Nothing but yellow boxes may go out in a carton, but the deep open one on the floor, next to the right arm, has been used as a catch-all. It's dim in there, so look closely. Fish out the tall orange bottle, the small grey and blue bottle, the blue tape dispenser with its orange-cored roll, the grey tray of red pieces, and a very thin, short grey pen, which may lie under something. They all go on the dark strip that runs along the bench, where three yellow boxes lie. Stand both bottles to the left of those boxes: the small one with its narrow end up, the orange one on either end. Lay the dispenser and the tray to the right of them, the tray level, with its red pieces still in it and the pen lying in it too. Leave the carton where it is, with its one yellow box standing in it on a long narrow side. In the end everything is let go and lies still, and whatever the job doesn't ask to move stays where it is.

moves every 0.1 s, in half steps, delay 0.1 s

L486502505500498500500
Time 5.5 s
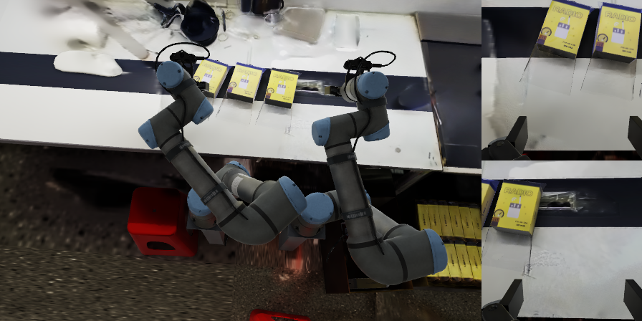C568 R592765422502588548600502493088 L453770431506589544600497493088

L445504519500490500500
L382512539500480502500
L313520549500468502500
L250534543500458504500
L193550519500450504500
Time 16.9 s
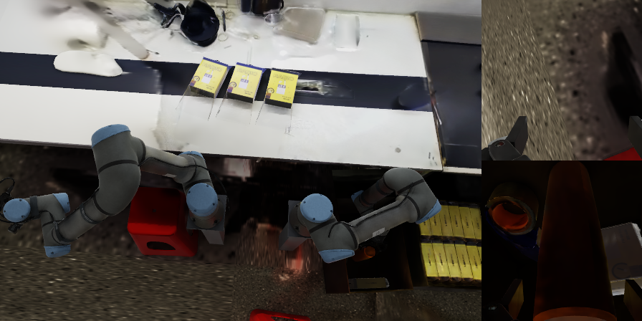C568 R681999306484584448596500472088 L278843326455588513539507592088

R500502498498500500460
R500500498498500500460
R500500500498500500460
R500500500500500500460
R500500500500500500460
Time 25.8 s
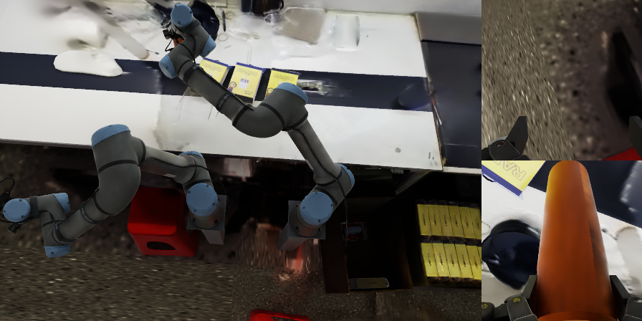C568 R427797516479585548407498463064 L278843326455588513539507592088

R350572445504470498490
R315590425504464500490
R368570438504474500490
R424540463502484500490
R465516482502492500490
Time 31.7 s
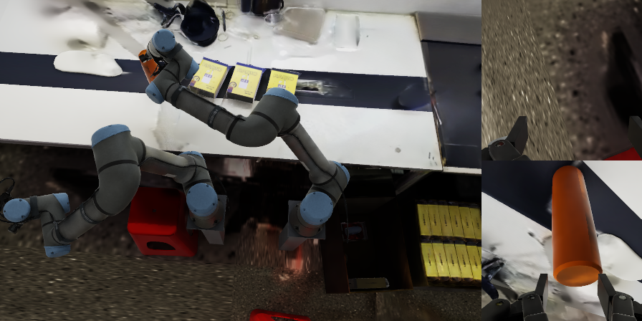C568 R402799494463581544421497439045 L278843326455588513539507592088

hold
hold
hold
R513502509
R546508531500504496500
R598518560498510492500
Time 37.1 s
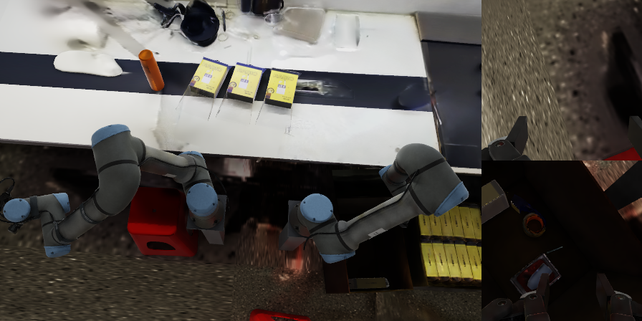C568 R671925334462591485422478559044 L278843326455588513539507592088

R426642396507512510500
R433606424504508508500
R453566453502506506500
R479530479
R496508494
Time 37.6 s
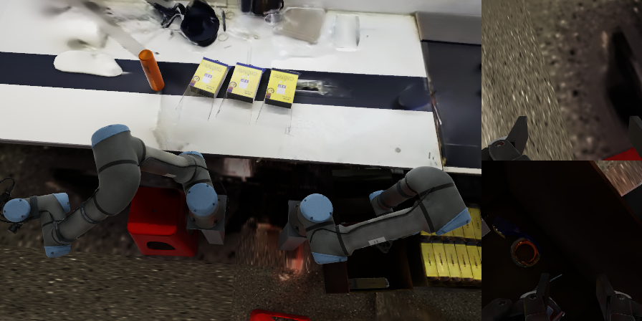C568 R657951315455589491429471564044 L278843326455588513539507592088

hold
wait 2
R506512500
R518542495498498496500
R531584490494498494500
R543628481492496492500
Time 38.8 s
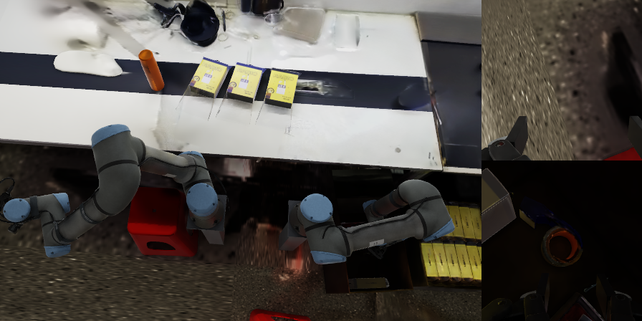C568 R668995308463591482425482563044 L278843326455588513539507592088

R475684455488496493500
R463656458490496493500
R464618466492498494500
R473574478
R487532489
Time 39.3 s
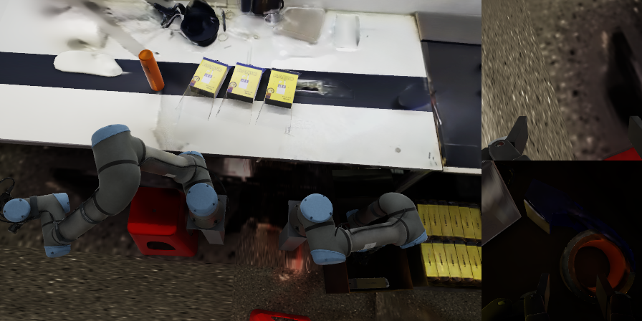C568 R663999299469591474422491562044 L278843326455588513539507592088

R496508496
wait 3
R496510496
R496518494500498500500
R496522494
R498520494
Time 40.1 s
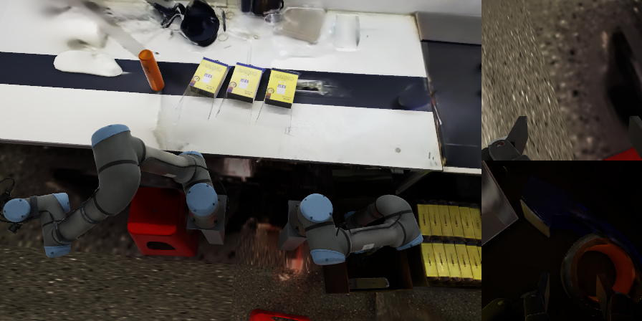C568 R661999298469591473422492562044 L278843326455588513539507592088

R498516496
R496516494
R494514496
R494514494
R494512496
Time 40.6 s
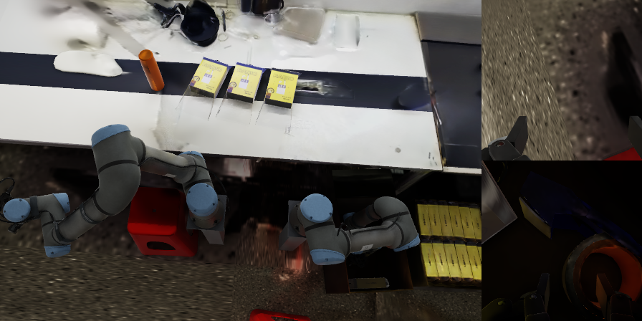C568 R661999297469591473422492562044 L278843326455588513539507592088

R496512496
R496510496
R496510496
R496508496
R496508498
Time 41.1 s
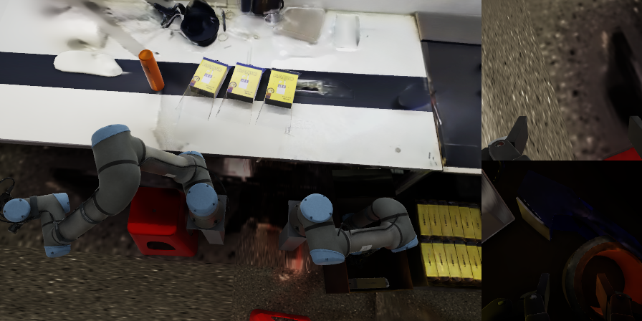C568 R660999296469591473422492562044 L278843326455588513539507592088

R496506498
R496506498
R498506498
R498506498
R496506498
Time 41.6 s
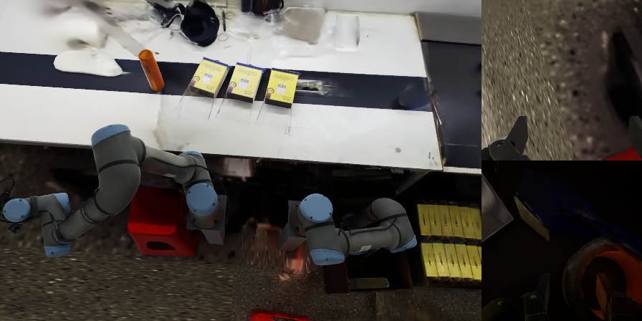C568 R660999296469591473422492562044 L278843326455588513539507592088

R496506498
R496506496
R498506496
R498506496
R498506498
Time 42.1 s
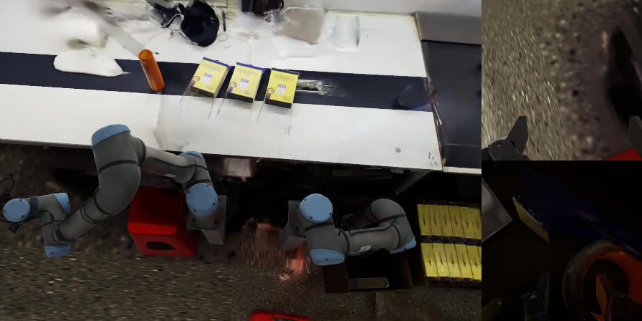C568 R659999296469591473422492562044 L278843326455588513539507592088

R496504498500498500460
R498502500500498500460
R498500500500498500460
R498500500500500500474
R498498500500500500481
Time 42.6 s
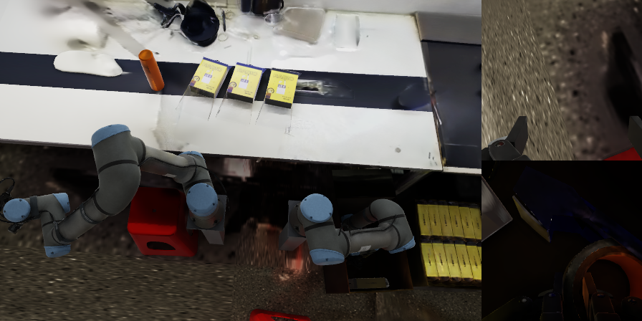C568 R659999295470591473421492561020 L278843326455588513539507592088

R498498500500500500481
R498498500500500500481
hold
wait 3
R502466500
R502434500
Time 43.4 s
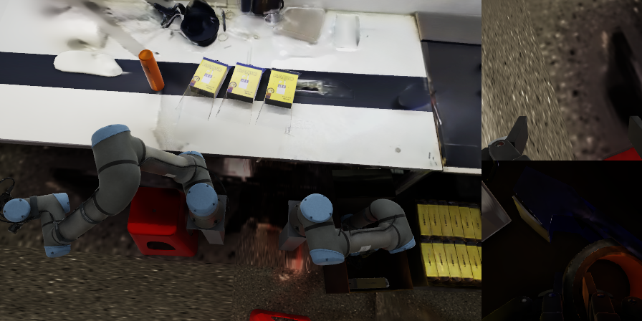C568 R659999295470591473421492561020 L278843326455588513539507592088

R506394508
R511384515500500502490
R518376529502498504490
R524378539504496506490
R525378545504494506490
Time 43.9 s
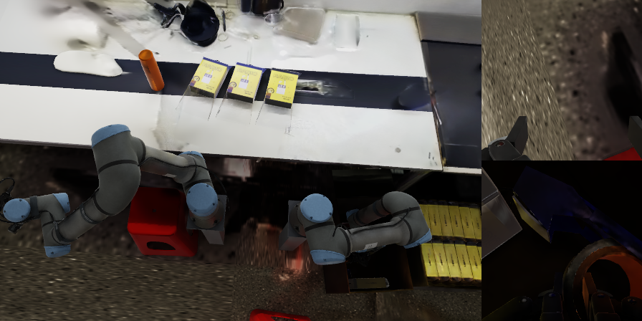C568 R661999299468591474421490560020 L278843326455588513539507592088

R523378545504492506490
R519378541502492504490
R516376537504490502490
R510374531502490500490
R508374530504488500490
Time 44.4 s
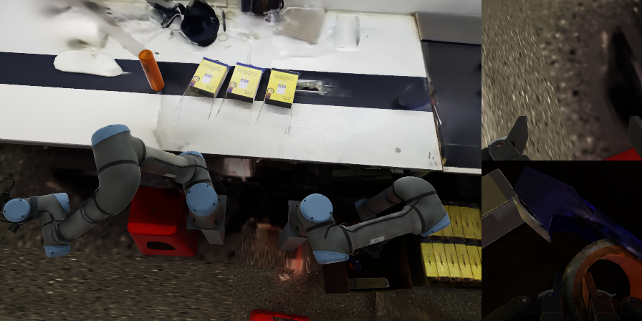C568 R665991308467591474418486555020 L278843326455588513539507592088

R508374530502488500490
R508374530504488502490
R506372532502488502490
R504374534502488502490
R504374536502488500490
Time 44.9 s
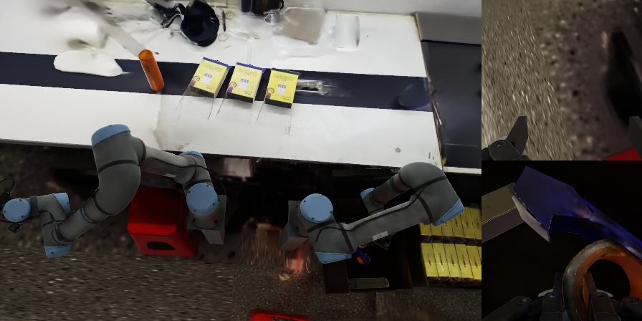C568 R667966314469591473414484548020 L278843326455588513539507592088

R506374536502486500490
R504374536502486500490
R504376538500486500490
R504376538500486500490
R505376542498484498490
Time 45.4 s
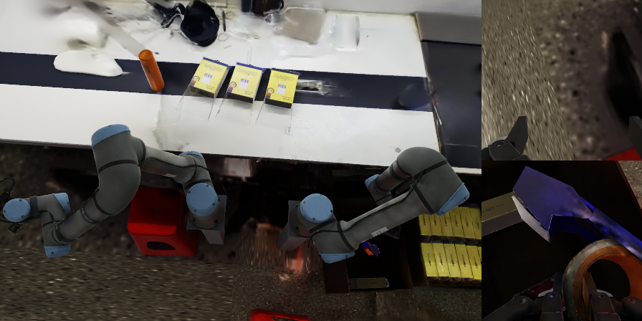C568 R668934323472591471409484538020 L278843326455588513539507592088

R505378544498484498490
R505380546496484498490
R505380548496484500490
R503378550496482500490
R503378550496482500490
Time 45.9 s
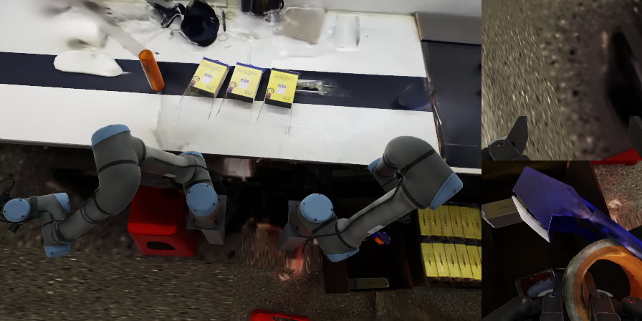C568 R668910332476591466405485527020 L278843326455588513539507592088

R505380550494484498490
R505382552494484498490
R505380554494484496490
R505380554496482498490
R505380554496482498490
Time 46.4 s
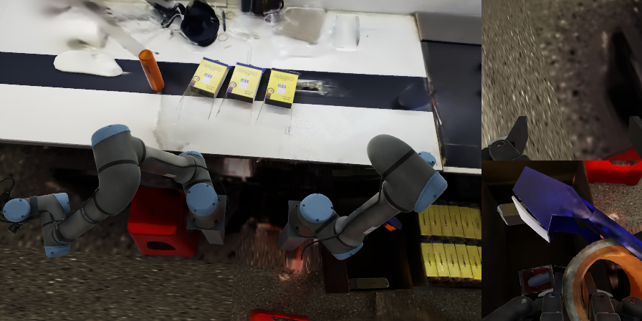C568 R669880345482589459402487514020 L278843326455588513539507592088

R505380554496482498490
R503380554494482496490
R503392548496484496490
R503404542496486498490
R501444524498492500490
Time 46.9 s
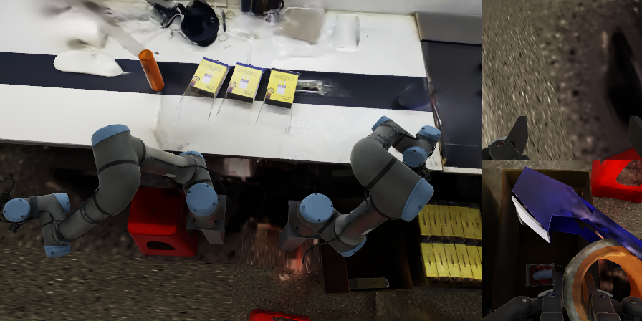C568 R669854356489588453401489501020 L278843326455588513539507592088

R503474512
hold
hold
R507498520500496498490
R522496573502486498490
R535494654502472496490
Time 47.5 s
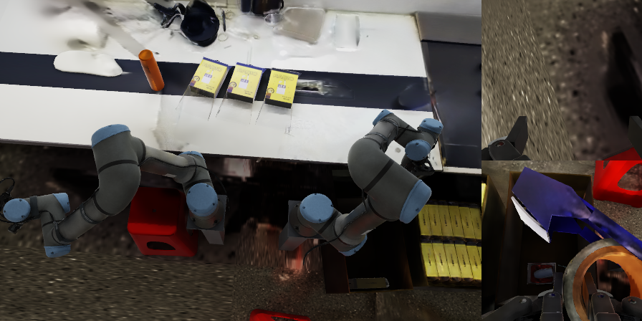C568 R670848360492588452401489497020 L278843326455588513539507592088

R536496738504456496490
R516500806506446496490
R503502712504462498490
R474508736504458498490
R435516776504450496490
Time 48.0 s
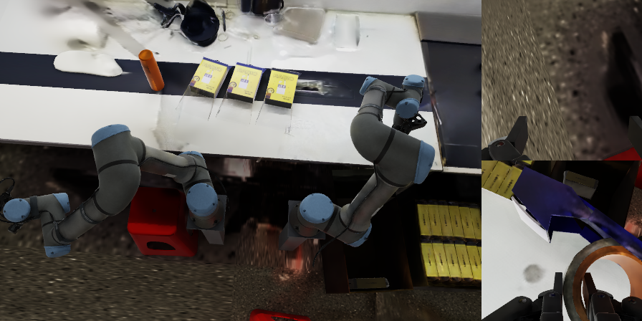C568 R675848410509589456406493467020 L278843326455588513539507592088

R437514752506456498490
R404522738504456498490
R369528746504452498490
R379524724504458498490
R371530680504464498490
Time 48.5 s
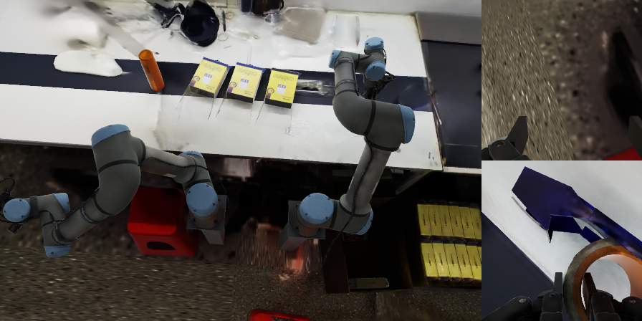C568 R653852469526590466425497434020 L278843326455588513539507592088

R359530661504466498490
R327534689506458498490
R384526611502474498490
R449514547500488500490
R487506511
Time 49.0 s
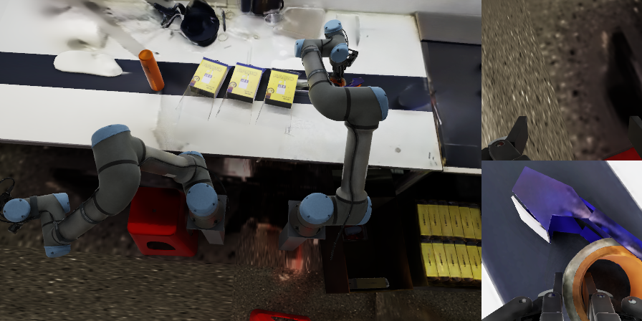C568 R625858502534591476443500418020 L278843326455588513539507592088

hold
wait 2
R502504500
R500506500
R500506500
R498506500
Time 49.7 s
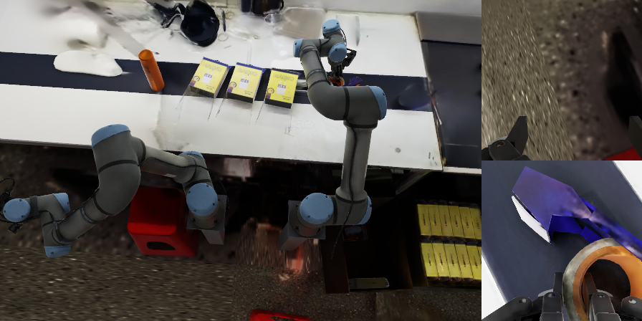C568 R625858502534591476443500418020 L278843326455588513539507592088

R500504500
R500506498
R500506498
R500508498
R500508498
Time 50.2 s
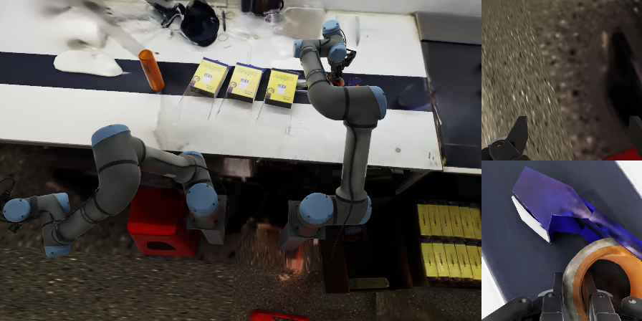C568 R624859503534591476443500418020 L278843326455588513539507592088

R500508498
R500506498
R500506498
R500506498
R500506498
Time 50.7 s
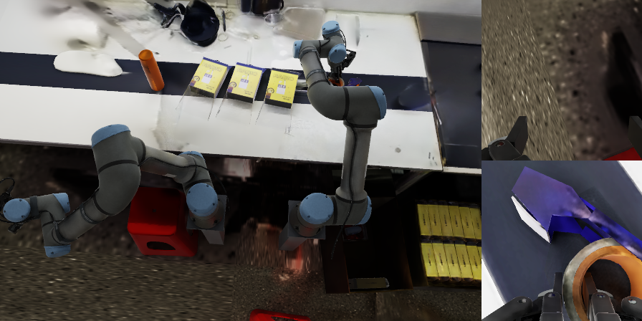C568 R624860503534591476443500418020 L278843326455588513539507592088

R500506498
R500508498
R500508498
R500500500
hold
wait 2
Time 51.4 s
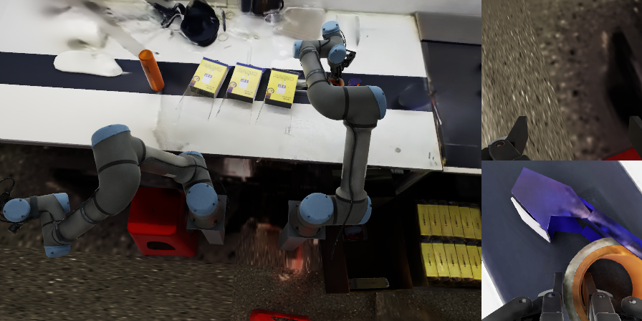C568 R624860503534591476443500418020 L278843326455588513539507592088

hold
R500500502502500500525
R500500500502500500525
R500500500500500500525
R500496498500500500515
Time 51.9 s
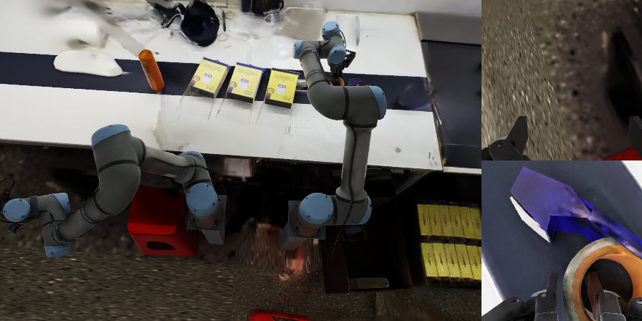C568 R624861503534591477443500418036 L278843326455588513539507592088

R500496502
hold
R494468500502502500500
R488438499
R500410470510510501500
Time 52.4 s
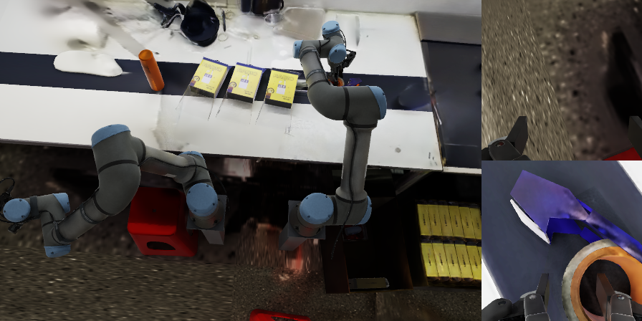C568 R624858502534591477443500418044 L278843326455588513539507592088

R517408443516516503500
R537412414520520503518
R541418411520520503518
R544424407520520503517
R543424409520522503500
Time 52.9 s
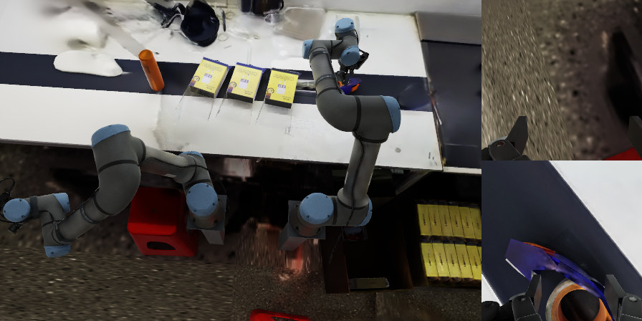C568 R629838488530594484433509426060 L278843326455588513539507592088

R543424409520520503500
R543424409520520503500
R544424407520520503500
R542424407520522503500
R542424407520522503500
